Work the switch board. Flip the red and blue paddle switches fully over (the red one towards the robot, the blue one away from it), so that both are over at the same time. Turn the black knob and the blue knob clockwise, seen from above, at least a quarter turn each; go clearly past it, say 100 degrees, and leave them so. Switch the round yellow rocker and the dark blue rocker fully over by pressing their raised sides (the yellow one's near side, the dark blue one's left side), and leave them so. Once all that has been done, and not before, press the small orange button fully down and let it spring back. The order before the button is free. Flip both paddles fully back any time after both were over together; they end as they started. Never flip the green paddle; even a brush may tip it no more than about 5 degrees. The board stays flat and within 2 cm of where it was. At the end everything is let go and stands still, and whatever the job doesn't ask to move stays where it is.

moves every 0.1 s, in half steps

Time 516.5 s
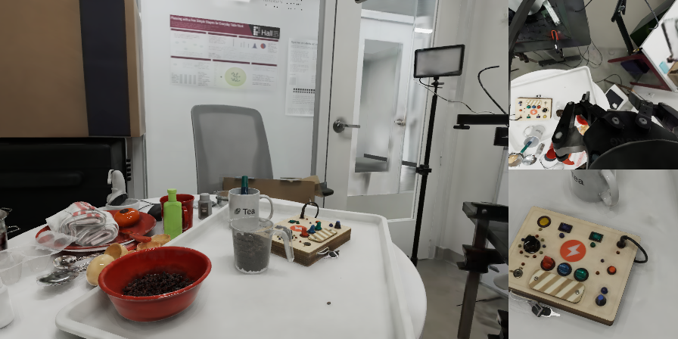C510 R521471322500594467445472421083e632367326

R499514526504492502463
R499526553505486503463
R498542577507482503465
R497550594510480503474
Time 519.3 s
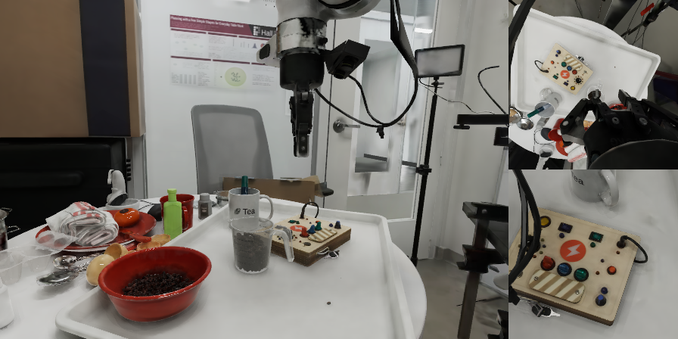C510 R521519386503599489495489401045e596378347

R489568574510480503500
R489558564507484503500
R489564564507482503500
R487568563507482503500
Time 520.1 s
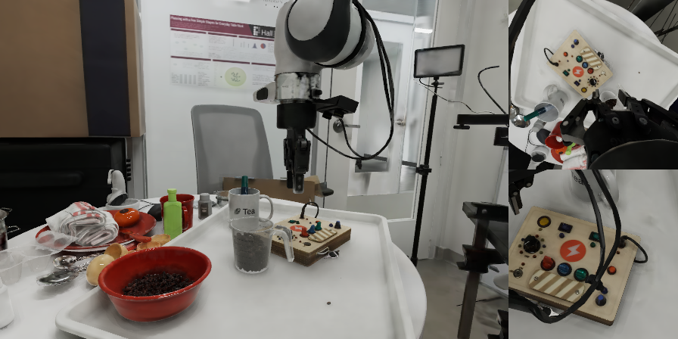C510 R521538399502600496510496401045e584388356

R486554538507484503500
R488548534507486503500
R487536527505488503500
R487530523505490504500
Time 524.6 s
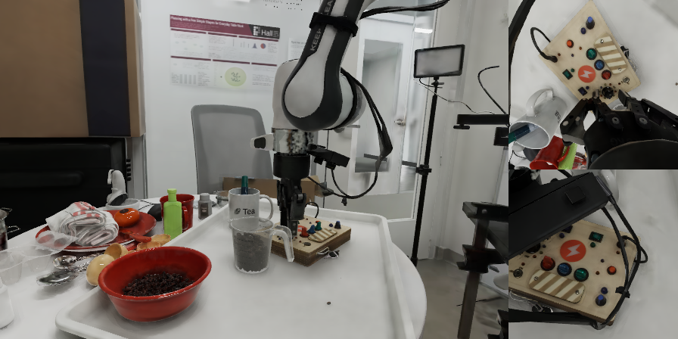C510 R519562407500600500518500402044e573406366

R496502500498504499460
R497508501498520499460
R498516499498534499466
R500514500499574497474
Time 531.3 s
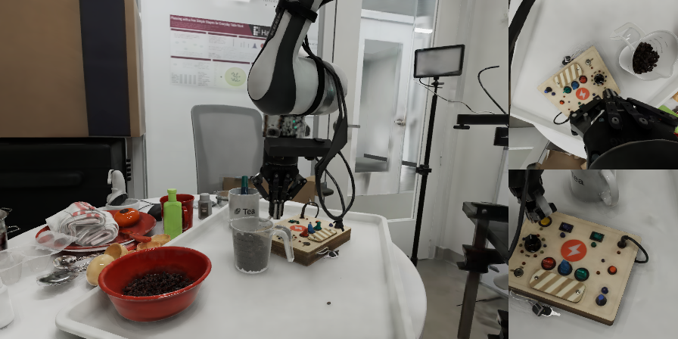C510 R512556412495600503404496473000e566407352

R488540516510460503500
R493536514511460501500
R496532513511460501500
R498528513510464503500
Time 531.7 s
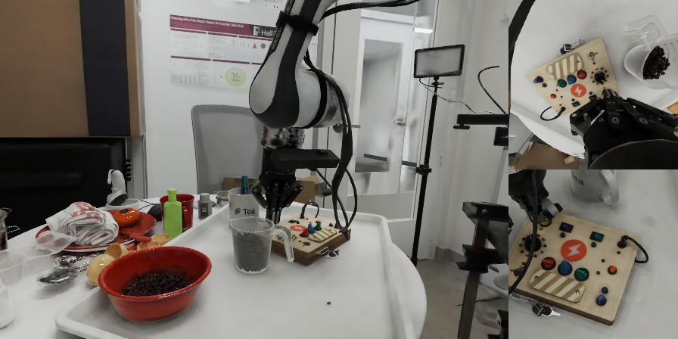C510 R511560413492599507410496456000e565409355

R500524509506474501500
R505522509504482500500
R505520507504488497500
R504518506503490499500
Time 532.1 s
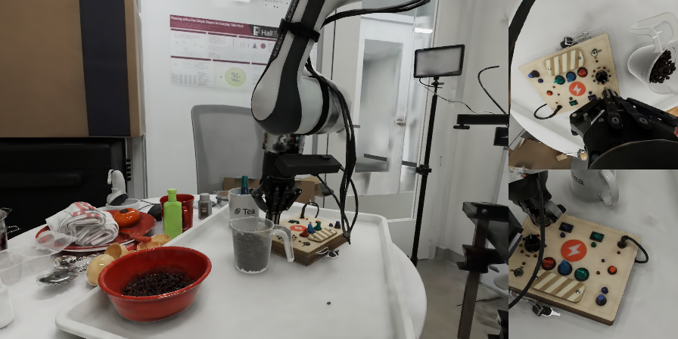C510 R511562413491599508413496451000e566411356

R504518506501492498500
R504518506501492498500
R504516506502494496500
R503514508502494496500
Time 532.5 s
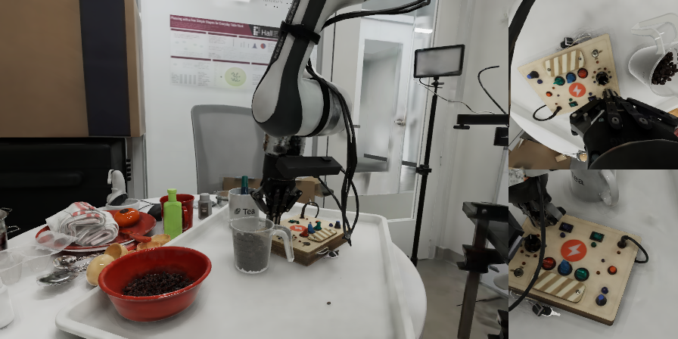C510 R511563413491599508413496450000e565411357

R501512507503494499500
R501512507503494499500
R501512507501494498500
R502512505501494498500
R502508505
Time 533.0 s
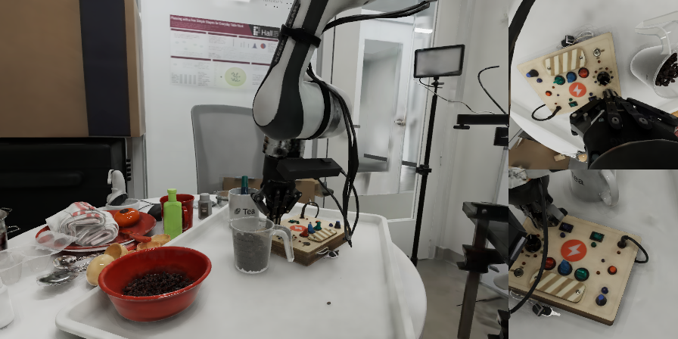C510 R511564414491599508414497448000e565412357

R500504504
hold
hold
hold
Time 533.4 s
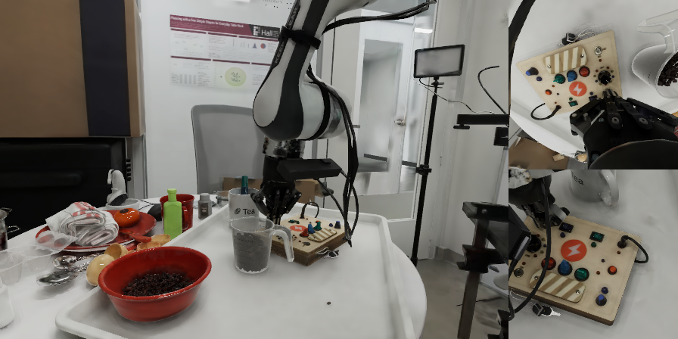C510 R511564414491599508415497448000e565412358

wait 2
R504482497499490497500
R508460497498478495500
R520452518500466487500
R529446536500462482500
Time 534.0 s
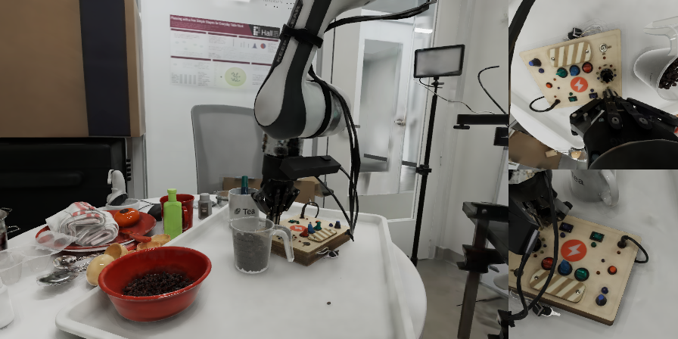C510 R511563416493599509422500438000e566412358

R529450536499470484500
R529462532499468479500
R526476524500462478500
R521484512499470479500
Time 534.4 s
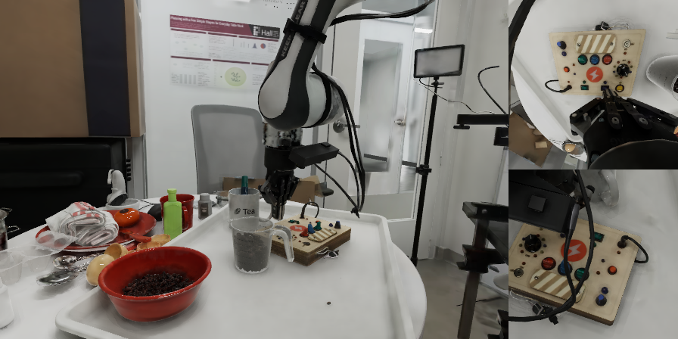C510 R515559422500600509434507425000e567410359

R513496504499468479500
R507508499501468479500
R504512497501470480500
R502516496501482485500
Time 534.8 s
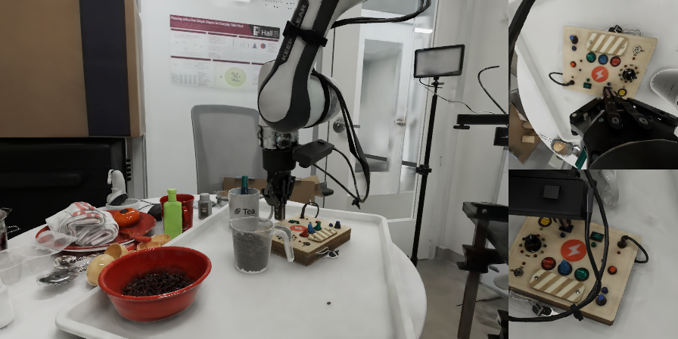C510 R516561422506599510447512416000e566412358

R501516498501490489500
R502510501501496494500
R504504502501498494500
R504500502
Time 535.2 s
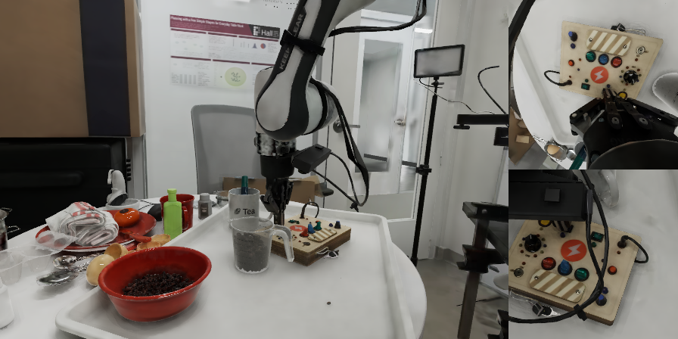C510 R516564422508599510450513414000e564414358

R504500502
R504500502
R504500502
R504502502
R504502500
R504502500
R506502501
R506502501
R506502501
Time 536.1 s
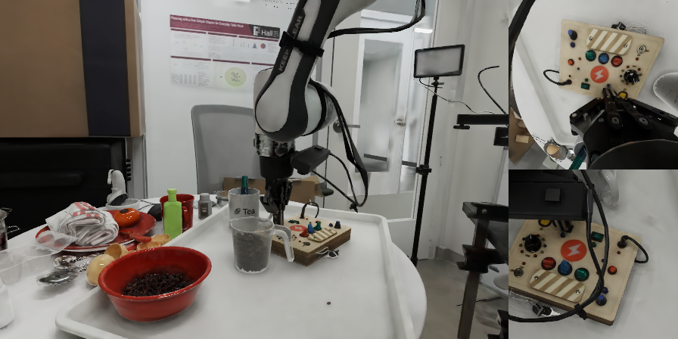C510 R515564422508599510450513414000e564415358

R506502501
R506502501
R506502501
R506502501
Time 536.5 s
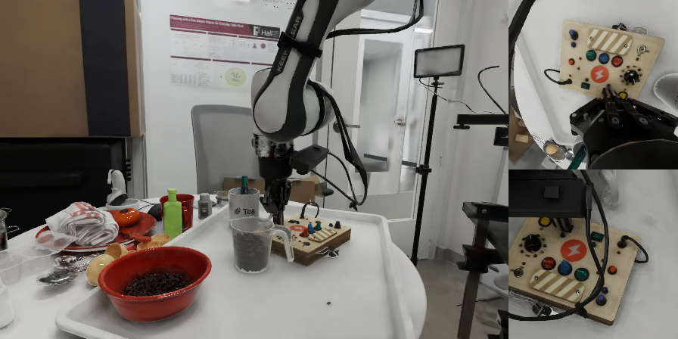C510 R515564422510599511451514414000e563415357

R504502500
R504502500
R504502500
R504502500
R511484496496488500500
R514466494492474503500
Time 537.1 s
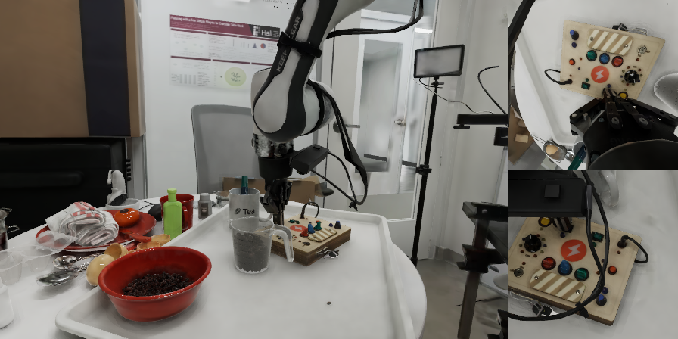C510 R516564422510599511453514413000e564415358

R529452485489458504540
R541436475486450506540
R553432459482444509540
R556430449483442512535
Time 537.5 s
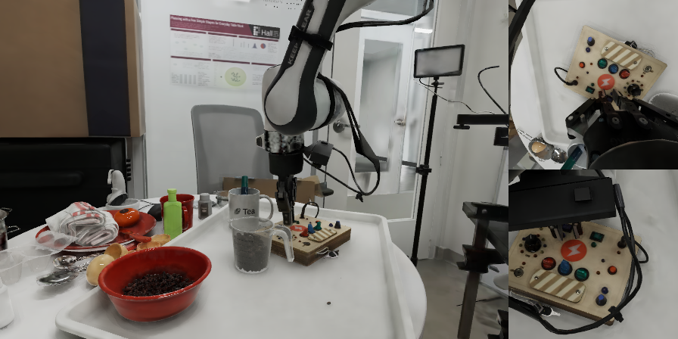C510 R523562422509599506473508404022e568410361

R540438453489456513527
R535448450491458514519
R528460451493458514511
R522468455494460513500
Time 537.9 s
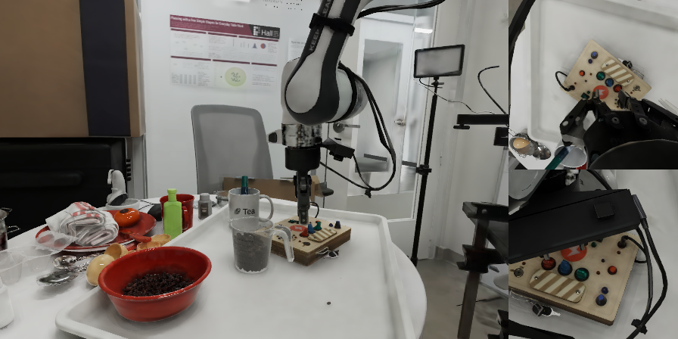C510 R530560417506600501491502400046e574404365

R517478466497458512500
R508482475497456512500
R500484482498458513500
R494478486499470511500
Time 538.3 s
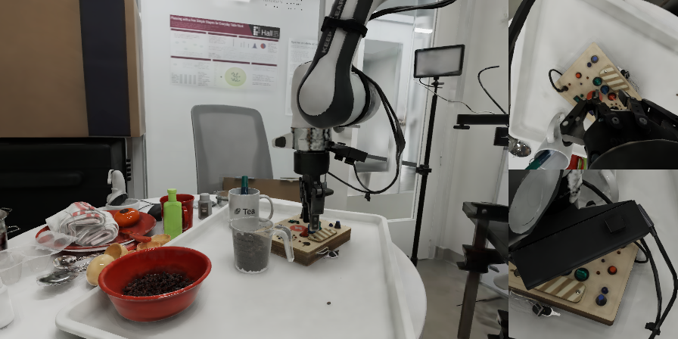C510 R533562414505600499509499400046e577403368

R489480490502472510500
R484484492502472510500
R482488491502470510500
R481494493502468510500
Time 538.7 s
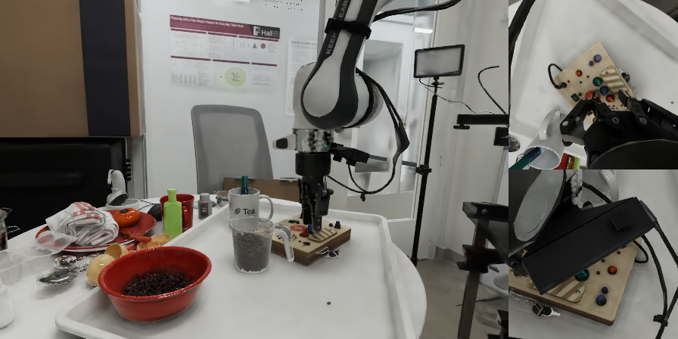C510 R534563413504600499520498402046e578404370

R483494494502474510500
R482490496503480508500
R481486498503488508500
R479482499503490508500
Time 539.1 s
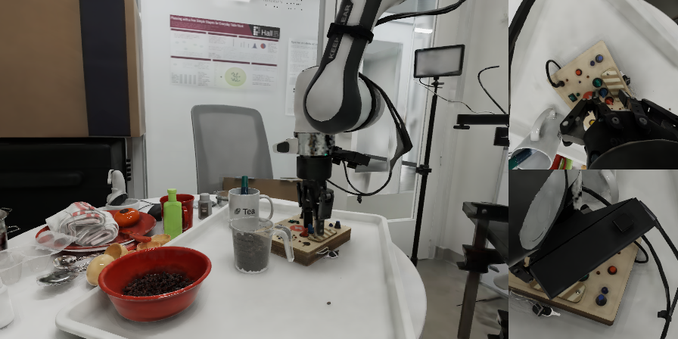C510 R534564413504600499527498404046e578405371

R478480500502492510500
R478480500502492510500
R483480498503494508500
R489482499
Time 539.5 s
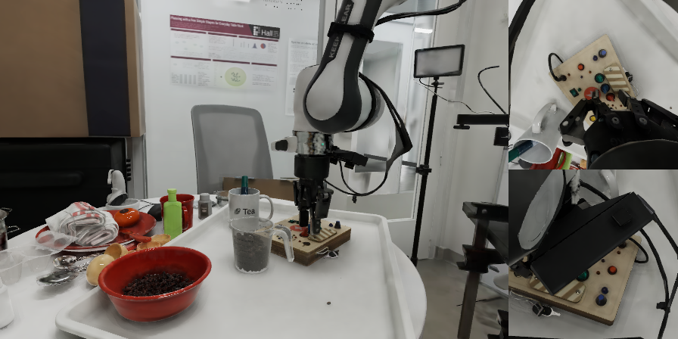C510 R531563413501600500530500405046e579405372

R497484496
R503486495
R505490494
R506494496
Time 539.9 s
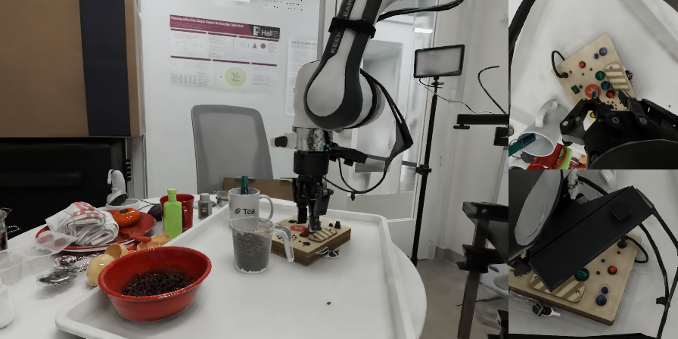C510 R531562413500600500530500405046e580403371

R505498498
hold
hold
hold
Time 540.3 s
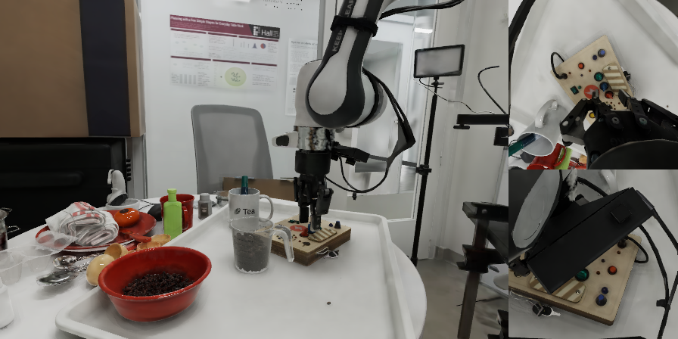C510 R532561413500600500530500405046e580403371

hold
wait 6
R497504501500500500466
R497504501500500500466
R497504501500500500469
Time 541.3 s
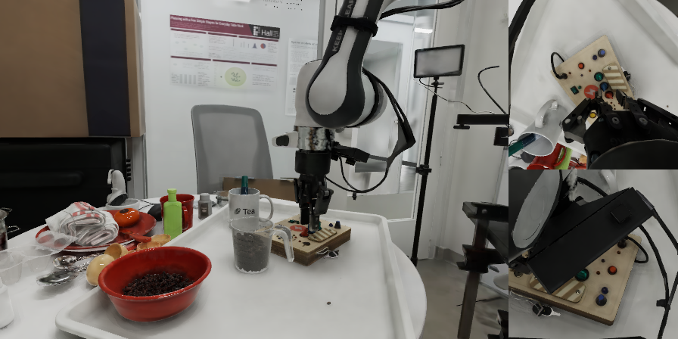C510 R532561413500600500530500405030e580403371

R497504501500500500478
R497506501500500500486
R497506501500500500495
R500502500500500500533
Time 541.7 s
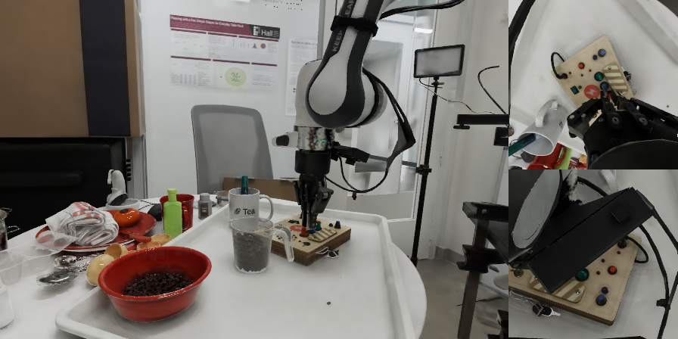C510 R532561413500600500530500405013e580403371

R500500500500500500533
R503484499500500500531
R505470498500500500523
R526456510500504500515
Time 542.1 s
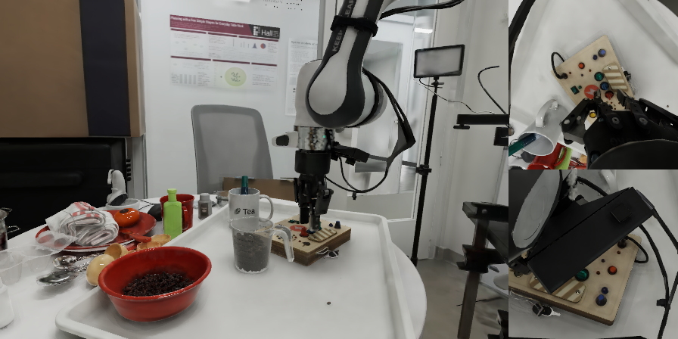C510 R531561413500600500530500405042e581402371

R548444521500508500506
R576452532498510499485
R593462538499510497485
R594472536497510496488
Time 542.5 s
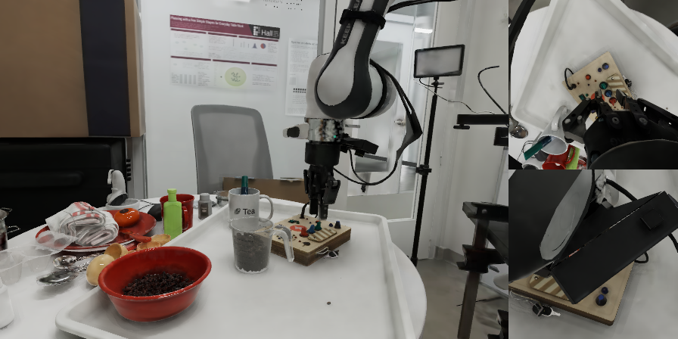C510 R539557419499600501526501403032e585399373

R581480526497508496500
R562492514498508499500
R546502506498506499500
R535506501498506499500
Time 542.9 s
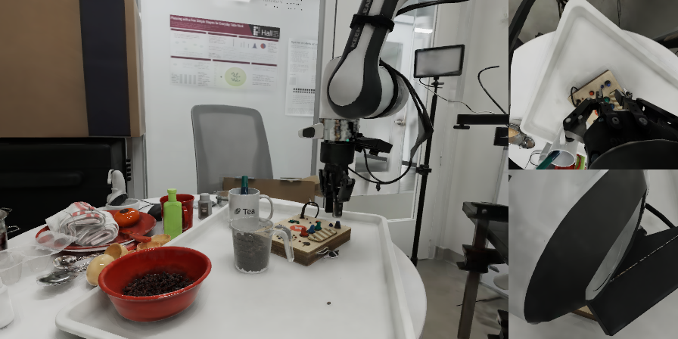C510 R548557424501600500522500402030e589398375

R527508500
R516512499
R512516497
R508520497
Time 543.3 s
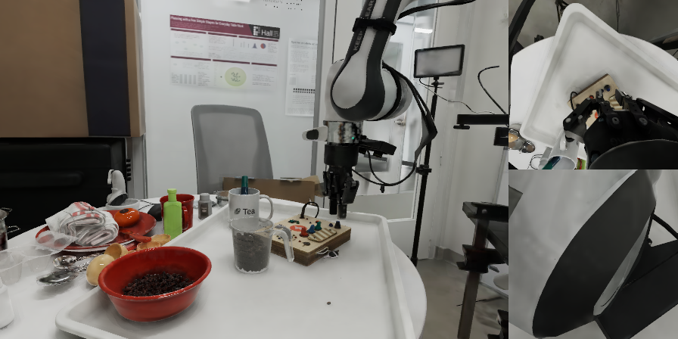C510 R550559424501600500521500402030e589399376

R506522496
R505522498
R504518500
R502512501
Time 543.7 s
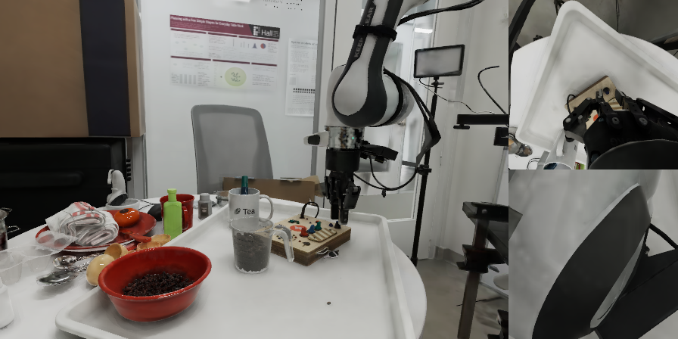C510 R551561423501600500521500402030e588401377

R500506504
R498504504
R497502505
R498502504
R498502504
hold
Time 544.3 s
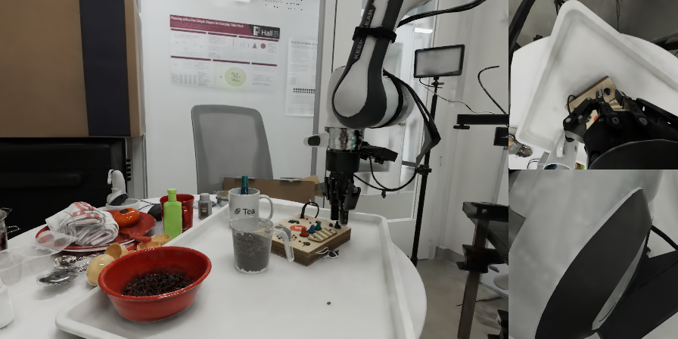C510 R551562424501600500521500402030e588401378

hold
hold
hold
hold
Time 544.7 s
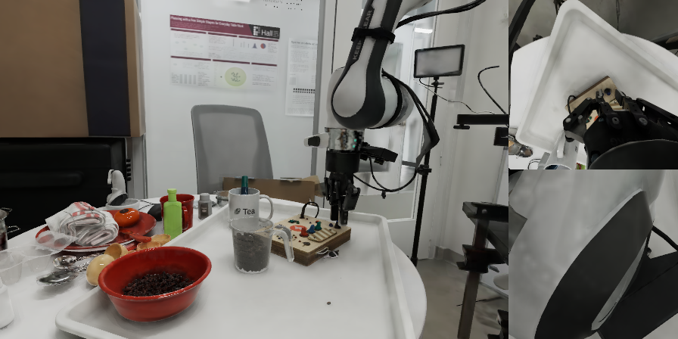C510 R551562424501600500521500402030e588401378

hold
hold
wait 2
R501500498500502500469
R501500498500504500469
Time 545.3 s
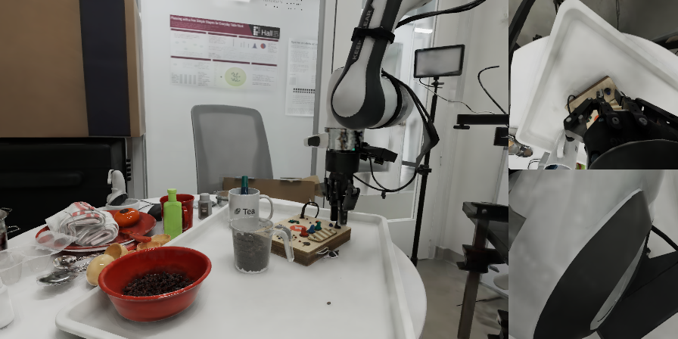C510 R551562424501600500520500402024e588401378

R501506498500520500472
R501510498502534501481
R501510498502574501489
R501510498503610499489
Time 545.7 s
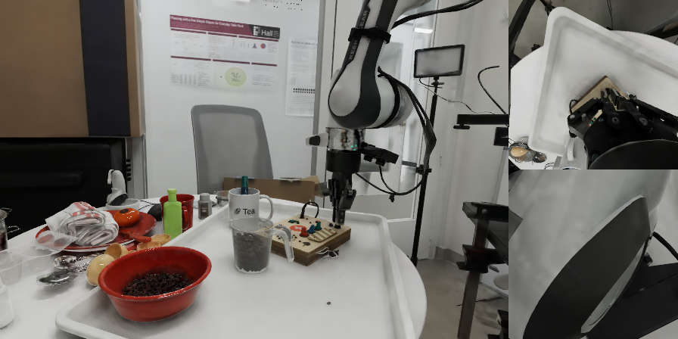C510 R551562424499600499498499400010e587401377

R501510498502636496489
R501510498502650496490
R501510498500654496490
R501510498500656496490
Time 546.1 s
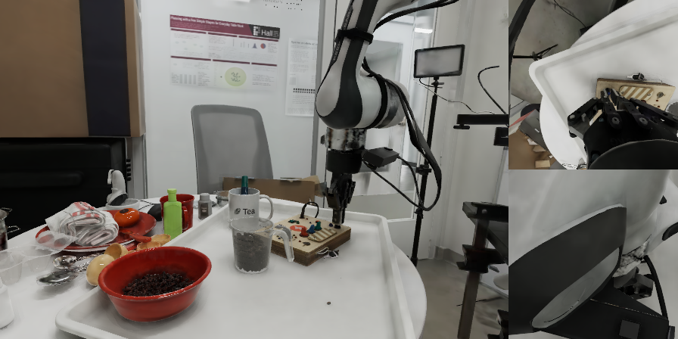C510 R551562424498600500432499427010e582402372

R501510498498650495490
R501510498498642495490
R501510498497622496490
R501510498497606496490
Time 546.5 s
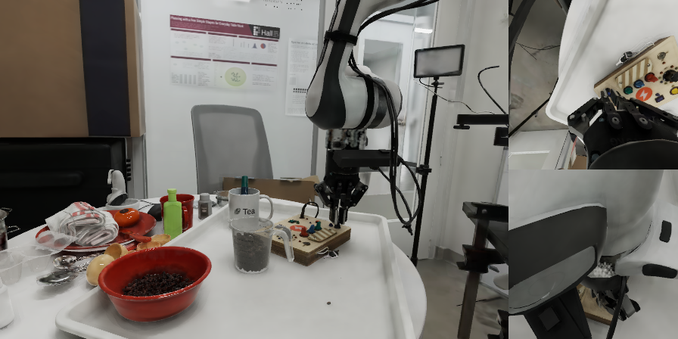C510 R551562424499600501401499487010e577403367

R501506498497578496490
R501500498497558496490
R501498498497536496521
R501496498497522496521
